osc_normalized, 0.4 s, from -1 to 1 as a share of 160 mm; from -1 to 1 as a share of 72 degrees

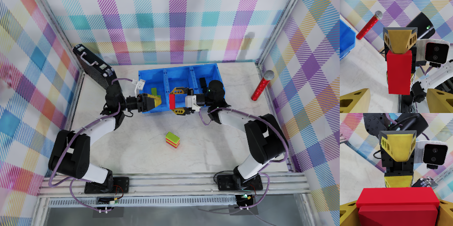R 299 -6 253, -2 100 0, 74 2 67, 63. L 299 54 259, 10 -99 -2, -67 -8 74, 58. Camera -156 3 957, 49 1 -87, -2 -100 -2

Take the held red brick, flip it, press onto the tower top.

[-0.177, 0.024, -0.173, -0.250, 0.038, -0.123, 0.53, 0.014, 0.330, -0.239, 0.182, 0.202, 0.257, -0.22]
